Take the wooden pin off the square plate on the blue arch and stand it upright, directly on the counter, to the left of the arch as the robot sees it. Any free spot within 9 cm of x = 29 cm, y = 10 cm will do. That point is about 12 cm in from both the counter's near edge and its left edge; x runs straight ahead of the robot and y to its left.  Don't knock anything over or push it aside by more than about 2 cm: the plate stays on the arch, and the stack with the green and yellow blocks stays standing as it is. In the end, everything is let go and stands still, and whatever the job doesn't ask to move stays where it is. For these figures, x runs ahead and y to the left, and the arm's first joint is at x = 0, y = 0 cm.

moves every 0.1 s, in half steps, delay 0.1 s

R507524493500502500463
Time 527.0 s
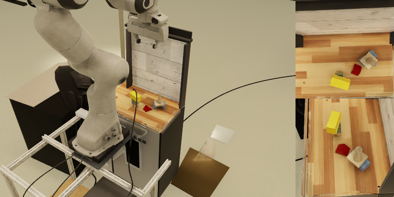C536 R502635537496600497581502441079e440545445

R517546486501502499463
R530584474503504497481
R543618461
R552646450500504497505
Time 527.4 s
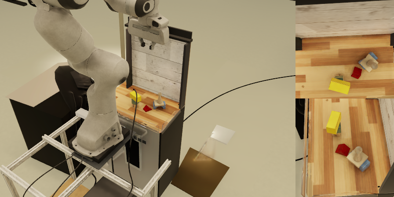C536 R504639536497600500580503440039e441545446

R559658443497504497500
R557656444
R556648449496502499500
R547626457
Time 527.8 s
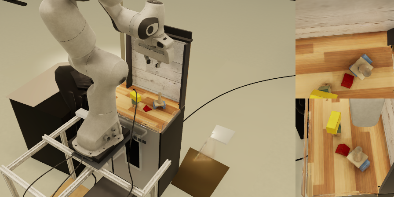C536 R511659530499600503577503436042e448541455

R542606462496500499500
R530578471
R524558476
R516536482
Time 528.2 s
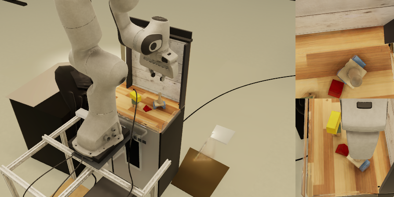C536 R516673526499600502576502435042e459539468

R514520486
R513512487
R511508489
R511508489
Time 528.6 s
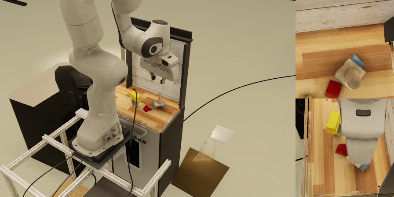C536 R516676525499600502576502435042e461539471

R511508489
R511508489
R509508492
R504508496
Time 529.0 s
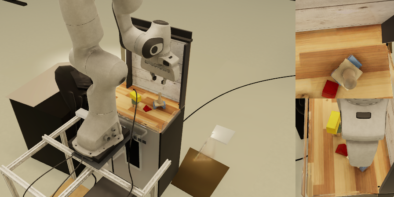C536 R517676524500600501577501436042e462539471

R500506500
R500504503
hold
R500498503
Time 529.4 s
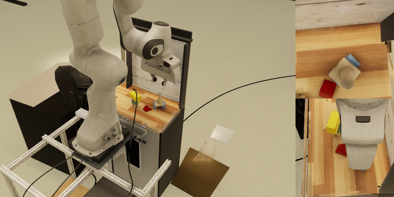C536 R517677523499600501577501436042e463539472

R500496503
R500498503
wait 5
R497518500
R499538499
R501566499
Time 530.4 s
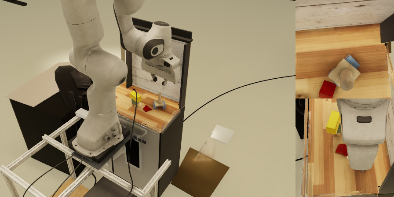C536 R518677524500600501577501436042e464539473

R501590499
R501596499
R501594499
R504574504
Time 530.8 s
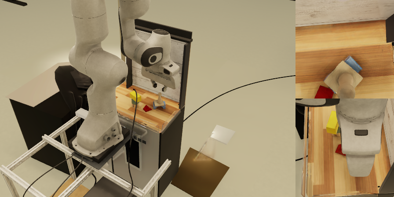C536 R518687523500600502578501437042e472542483

R506556509
R507536507
R508522503
R510510499
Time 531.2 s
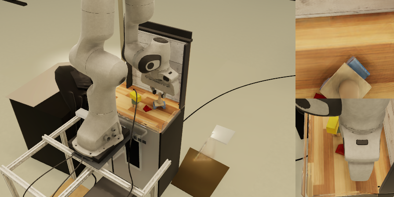C536 R517696524499600500578500438042e480546494

R509504497
R507500499503504500495
R507500499503504500495
R504500499503504500495
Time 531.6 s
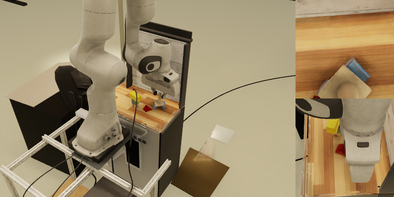C536 R518697524499600500578501438037e482547495

R506500497501504499495
R504500499501504499495
R503500497501502499495
R501502499500502500495
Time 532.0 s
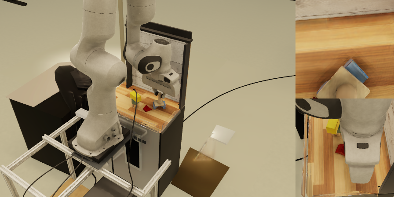C536 R518697524499600501577501437026e482547495

R500502500500500500495
R500502500500500500495
R500502500500500500495
R500502500500500500495
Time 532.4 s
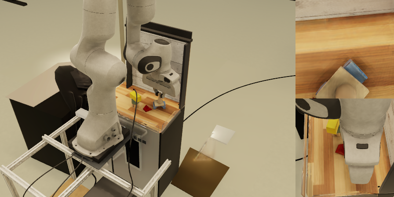C536 R519697524499600501577501436019e482547495

R500502500500500500509
hold
hold
hold
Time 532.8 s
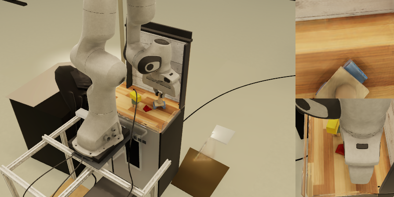C536 R519697524500600501577501436019e482547495

R499488499
R499474499
R484458510500494500500
R467442521499490501500
R431446547501484501500
R403454564501482501500
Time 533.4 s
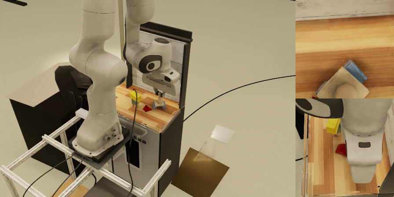C536 R518696525500600500579500439019e480546495

R376468573501478501500
R360482571500476500500
R359490570500476500500
R363496569500476500500
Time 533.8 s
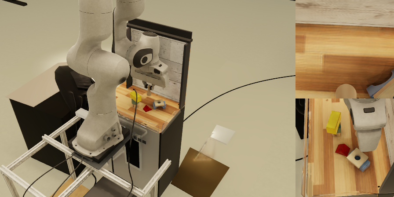C536 R503694538499600501586501449019e473545496

R389516555501476499500
R412536544500478497500
R447552526499482499500
R470564515499486499500
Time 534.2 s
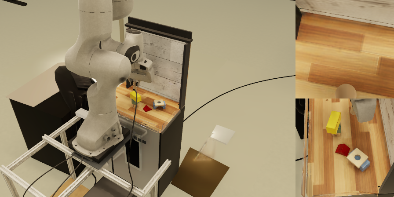C536 R487695546499600502592502460019e469545500

R487558510499490499500
R496548507499494499500
R497530508
R498514507
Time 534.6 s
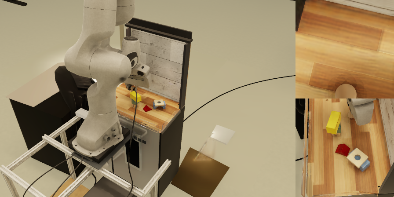C536 R484705547499600501594501465019e472552512

R500502508
R498494507
R500492506
R499492504
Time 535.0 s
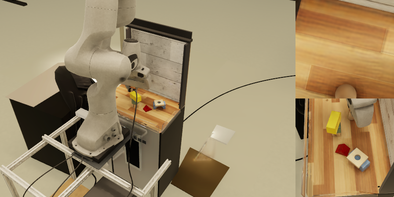C536 R484707547499600500594501465019e473554515

R499492504
R499492504
R499492504
R497492503
R496492501
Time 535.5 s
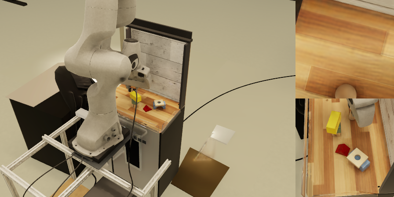C536 R484707548499600500594501467019e473554515

R496492501
R499492501
R500492500
R501492499
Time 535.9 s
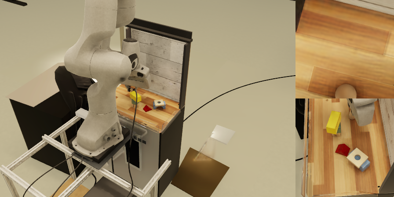C536 R483707548499600500594501466019e473554515

R501492499
R500494497
R499496496
R499498493
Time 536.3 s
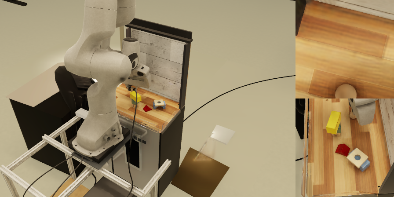C536 R484706549500600501594501466019e473554514

R497500491
R497500491
R499500493
hold
hold
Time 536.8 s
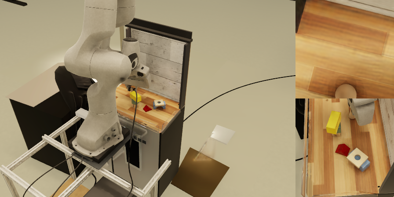C536 R484706548500600501594501466019e473553514

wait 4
R500504500
R500508500
R500508500500500500519
R500506500500500500519
R501506501500500500510
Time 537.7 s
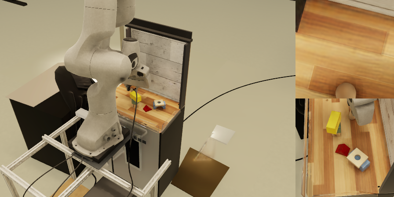C536 R484705548499600501594501466033e472553514

R501506501
R501506501
R501506501
R501494501500500500540
R501480501500500500540
